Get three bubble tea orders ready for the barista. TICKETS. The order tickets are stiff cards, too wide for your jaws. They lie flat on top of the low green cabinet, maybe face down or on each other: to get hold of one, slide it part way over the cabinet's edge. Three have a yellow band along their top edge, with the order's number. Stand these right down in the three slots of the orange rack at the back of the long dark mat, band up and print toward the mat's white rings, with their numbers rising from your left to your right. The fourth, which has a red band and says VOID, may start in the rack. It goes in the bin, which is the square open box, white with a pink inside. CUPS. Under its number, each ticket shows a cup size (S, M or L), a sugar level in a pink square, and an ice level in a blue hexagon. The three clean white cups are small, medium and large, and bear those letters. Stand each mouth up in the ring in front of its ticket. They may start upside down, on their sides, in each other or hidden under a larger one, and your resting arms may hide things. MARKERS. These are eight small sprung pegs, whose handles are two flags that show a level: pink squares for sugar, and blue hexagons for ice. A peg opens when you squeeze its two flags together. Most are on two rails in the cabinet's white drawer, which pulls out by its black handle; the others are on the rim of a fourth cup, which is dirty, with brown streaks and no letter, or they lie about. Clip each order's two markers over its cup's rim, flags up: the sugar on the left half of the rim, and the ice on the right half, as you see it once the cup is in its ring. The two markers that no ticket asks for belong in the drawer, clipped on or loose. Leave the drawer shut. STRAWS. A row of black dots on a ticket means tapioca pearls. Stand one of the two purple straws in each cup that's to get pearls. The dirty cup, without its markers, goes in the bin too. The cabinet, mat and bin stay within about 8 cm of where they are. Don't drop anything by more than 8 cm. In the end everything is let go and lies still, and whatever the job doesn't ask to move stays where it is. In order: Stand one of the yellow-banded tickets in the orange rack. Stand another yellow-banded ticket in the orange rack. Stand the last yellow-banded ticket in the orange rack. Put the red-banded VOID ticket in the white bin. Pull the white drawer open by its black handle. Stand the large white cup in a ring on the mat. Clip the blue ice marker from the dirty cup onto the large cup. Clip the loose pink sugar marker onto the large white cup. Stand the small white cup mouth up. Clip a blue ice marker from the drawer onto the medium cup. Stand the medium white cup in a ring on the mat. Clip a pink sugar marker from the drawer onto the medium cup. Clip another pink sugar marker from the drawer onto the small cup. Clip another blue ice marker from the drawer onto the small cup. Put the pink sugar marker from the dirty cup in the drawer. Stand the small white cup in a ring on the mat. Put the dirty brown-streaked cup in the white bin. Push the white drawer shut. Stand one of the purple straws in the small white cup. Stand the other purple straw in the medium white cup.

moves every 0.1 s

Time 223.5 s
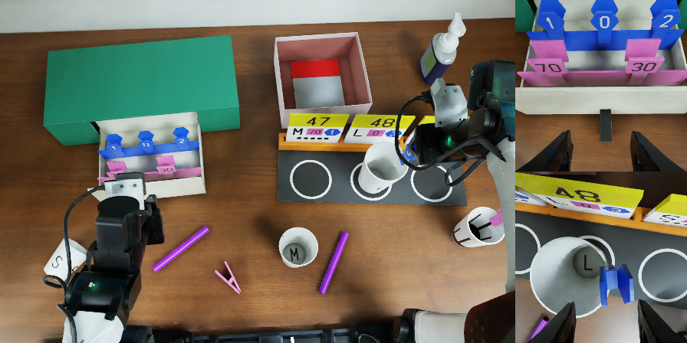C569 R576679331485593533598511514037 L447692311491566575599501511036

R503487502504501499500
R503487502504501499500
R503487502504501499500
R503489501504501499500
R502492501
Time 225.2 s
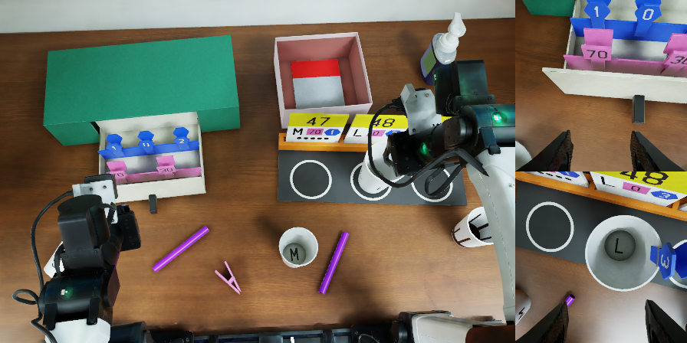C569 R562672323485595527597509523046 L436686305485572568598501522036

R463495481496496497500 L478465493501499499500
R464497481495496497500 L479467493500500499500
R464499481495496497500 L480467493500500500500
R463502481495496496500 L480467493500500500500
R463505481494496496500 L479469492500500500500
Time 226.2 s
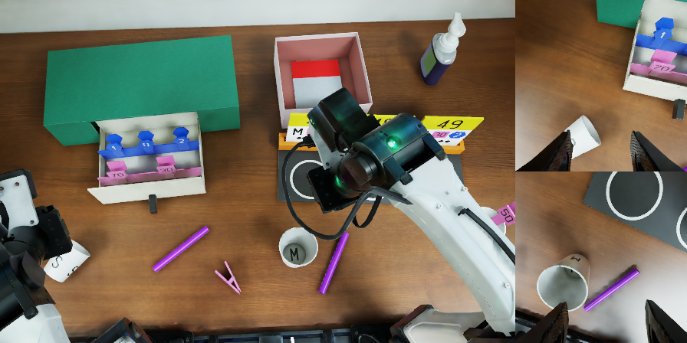C569 R530673306487598512591507540046 L416666297478577560594501534036

R466522482493496495500 L502492501502504500500
R466525482493496495500 L502493501502503500500
R465527483493496496500 L502492501502502500500
R465528483494496496500 L501492501
R466531482493496496500 L501493501
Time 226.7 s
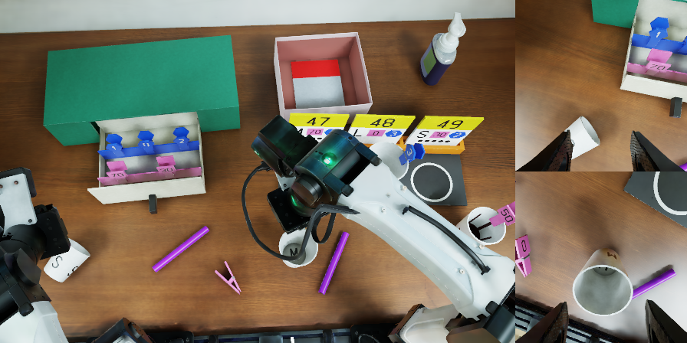C569 R516680299490599505588506547046 L416665297480577561595500532036

R466533481493496496500 L501497500
R467534480492496496500
R468536479492496495500
R468536478492495496500
R467536479493495496500
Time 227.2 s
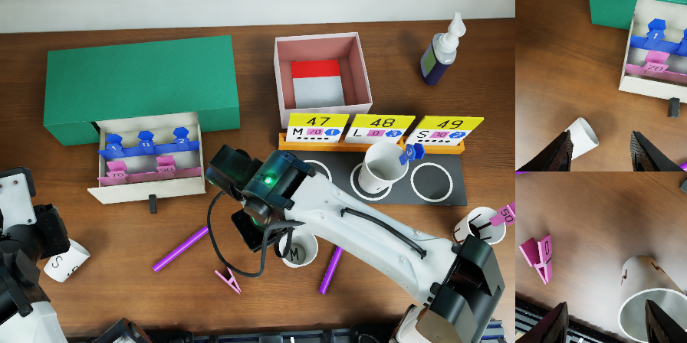C569 R504691293494600498585506552046 L417665297480577561595500531036

R468536479493495496500
R468536479493495496500
R470534480493496497500
R478527484494497498500
R482524486495497498500
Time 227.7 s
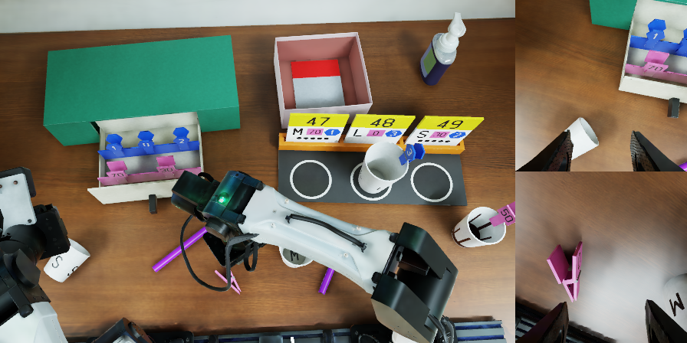C569 R493701288497600493582507556046 L417665297480576561595500531036

R484522487495497498500
R484523487496497497500
R486522486495497497500
R488520488496497497500
R490518489496497498500
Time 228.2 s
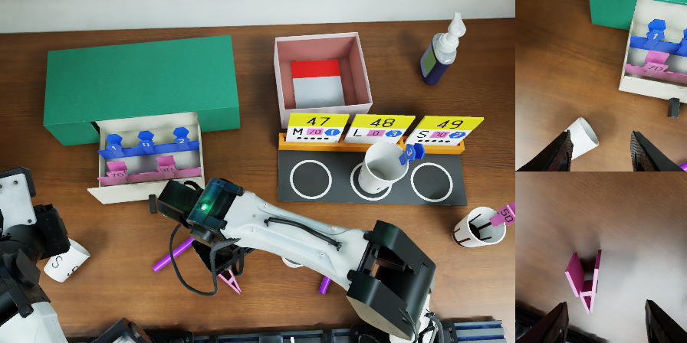C569 R488705285498599490581508558046 L417665297480576561595500531036

R491518490497498498500
R491518490497498498500
R491518490497498498500
R492517490497497497500
R495515491497498497500
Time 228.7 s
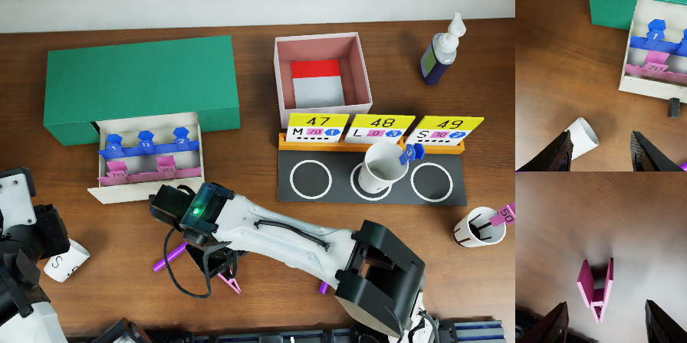C569 R485708284498599489580508559046 L417665297480576561595500531036

R497514491497498497500
R498513492497498497500
R498512492497498498500
R499512492497498497500
R500513492497498497500
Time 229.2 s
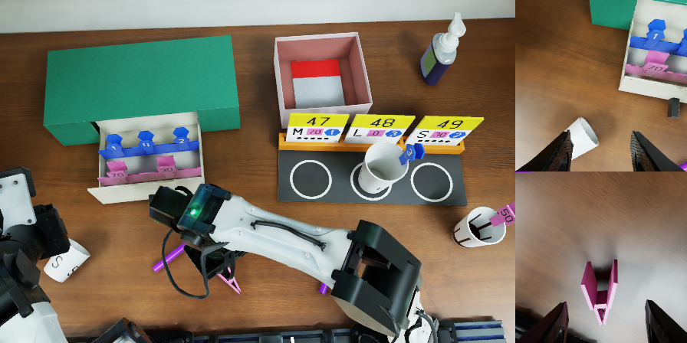C569 R485709284498599488580508559046 L417665297480576561595500531036

R500511493498499498500
R500506496
R501503498
R502503499
R502503499
R503503499
R503503499
R503503498
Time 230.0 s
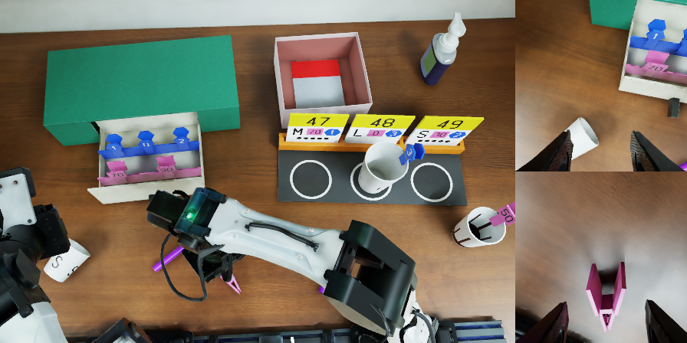C569 R484710282499599487580509560046 L417665297480576561595500531036

R503502498
R502501499
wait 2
R501503500499499499500
R501505500498499498500
R501508499497499497500
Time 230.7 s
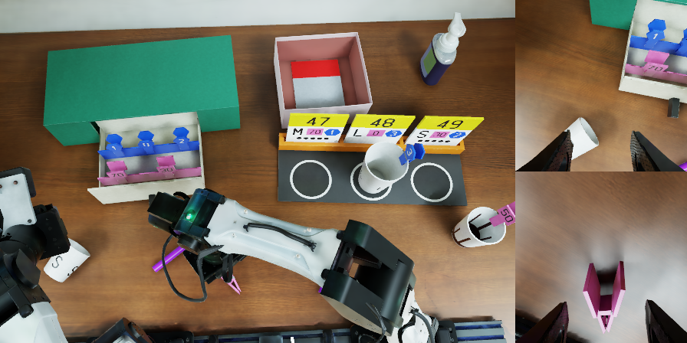C569 R485712282501599486580508560046 L417665297480576561595500531036

R500510500497498497500
R498510500496498498500
R498509500495497498500
R497508499494496497500
R495506499494496498500
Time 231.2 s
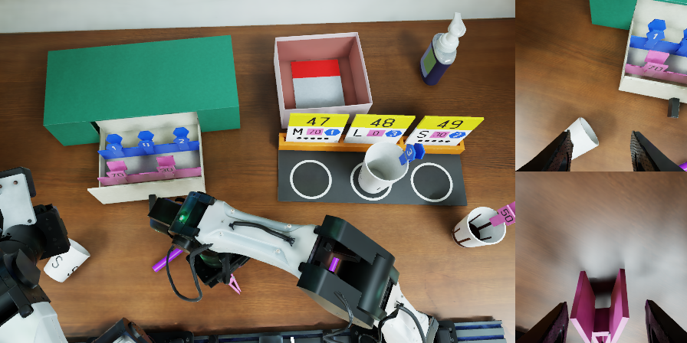C569 R487719279509597479580505560046 L417665297480576561595500531036

R493504501495496500500
R494502502496496501500
R494501503496496501500
R494501503496497500500
R494502503496497500500
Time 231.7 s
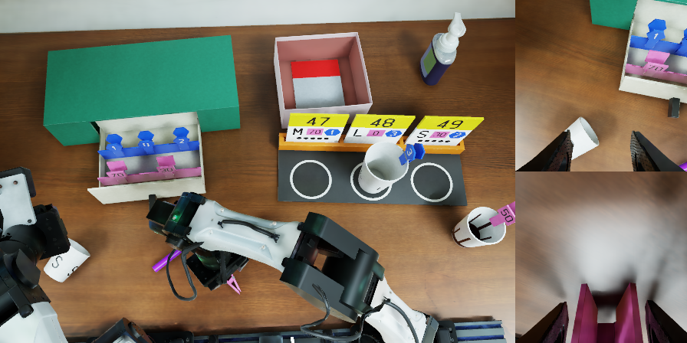C569 R487722278514595474578506563046 L417665297480576561595500531036

R494501504497498501500
R494501504498498501500
R495501504
R494501504
R495501504498499502500
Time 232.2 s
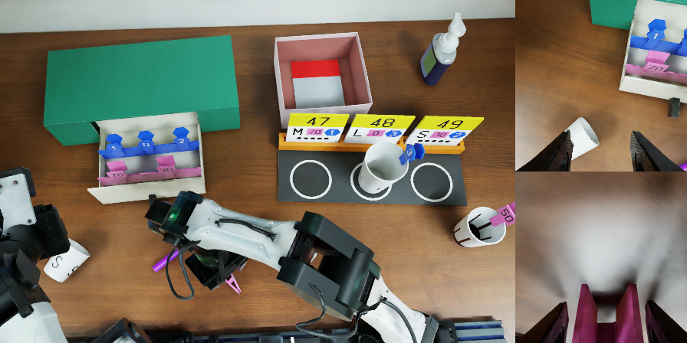C569 R487722278516595473577505563047 L417665297480576561595500531036

R494501504498499502500
R494501504499499502500
R495501504
R497501503
R498501503
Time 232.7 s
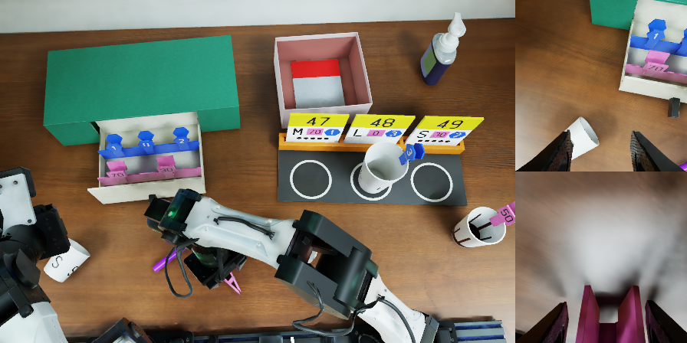C569 R487722278516594471577507564047 L417665297480576561595500531036

R499501502
R499501502
R499501502
R500501502
hold
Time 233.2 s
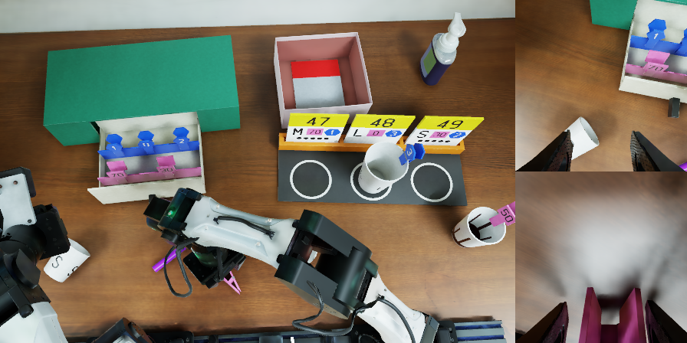C569 R486722278515595471577507564047 L417665297480576561595500531036

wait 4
R501501501500500500494
R501501500500500500494
R500501500500500500488
R500501498500499500488
R500501498500499500488
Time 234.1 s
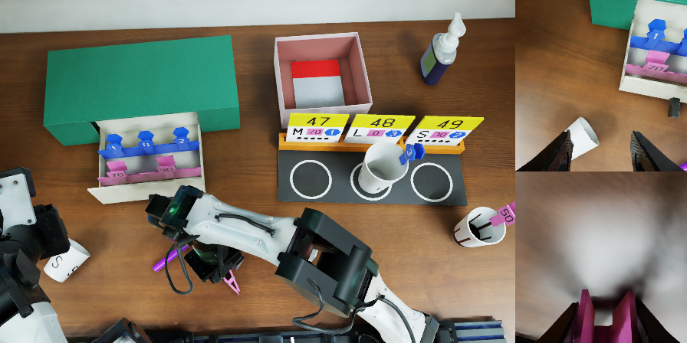C569 R487722280515595472577506563030 L417665297480576561595500531036

R499501496499499500488
R499501495499499501488
R499501494499499501488
R500500494498500500489
R500501493498500500490
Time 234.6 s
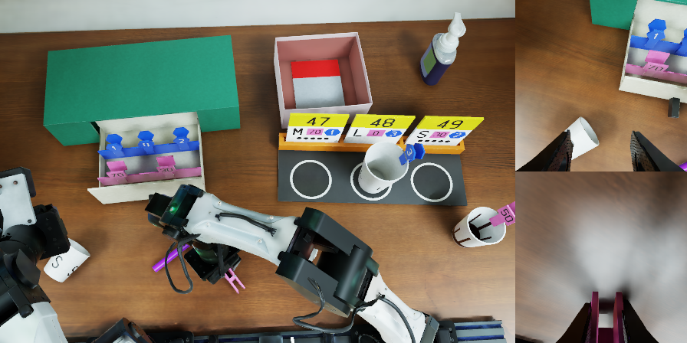C569 R487722280515595473577506564017 L417665297480576561595500531036

R500501493498500500494
R500501493498500500494
R500495493498500500494
R500490494498500500504
R500483495
R499476495
